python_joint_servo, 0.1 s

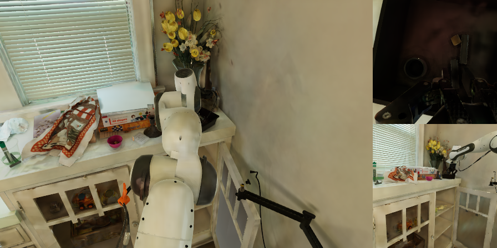R joints -44 56 9 -46 -16 123 -143, 657 -582 32, 21 -30 -93, -93 -35 -10, 24. Camera -123 -2 718, 67 -46 -58, -57 -82 0
arm.servo_j([-0.776, 0.970, 0.162, -0.803, -0.273, 2.139, -2.495])
arm.gripper.move(0.024)

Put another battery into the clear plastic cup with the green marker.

arm.servo_j([-0.787, 0.970, 0.172, -0.833, -0.263, 2.166, -2.501])
